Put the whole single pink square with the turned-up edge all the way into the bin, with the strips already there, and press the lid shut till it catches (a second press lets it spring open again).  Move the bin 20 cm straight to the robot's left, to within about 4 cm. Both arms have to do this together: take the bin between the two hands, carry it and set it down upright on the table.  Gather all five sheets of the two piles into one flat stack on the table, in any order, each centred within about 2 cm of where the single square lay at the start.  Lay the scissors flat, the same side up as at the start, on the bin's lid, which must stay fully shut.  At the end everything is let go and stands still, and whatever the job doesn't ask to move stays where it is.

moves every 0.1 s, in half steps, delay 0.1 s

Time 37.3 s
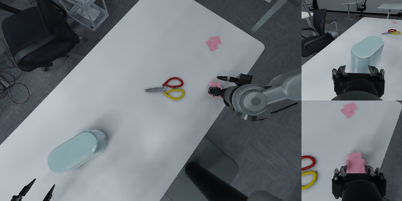C578 R578681304504593537598503482061e652569299 L395660199520557580597501475081e466584135

R501496502 Le501506510
Le501506510
Le501506510
R482500504503492501500e489500504 Le501506510
R433500509505474507500e466500512 Le501506510
R366500505508448512500e436500523 Le501506510
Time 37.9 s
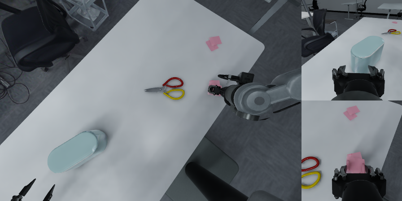C578 R573681305499592539599506490061e648568300 L395660199520557580597501475081e466584135

R308496491510424518500e406494529 Le501506510
R273492459510406518500e381484529 Le501506510
R269488422512394515500e364472524 Le501506510
R288490386512388509500e352460514 Le501506510
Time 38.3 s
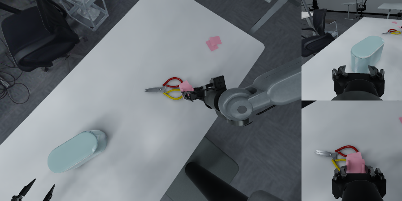C578 R530679296463587533584516552061e630565304 L395660199520557580597501475081e466584135

R333498364510388499500e352446501 Le501506510
R385506367511396490500e358438488 Le501506510
R437514387511408483500e374436479 Le501506510
R475518416512424479500e395440473 Le501506510
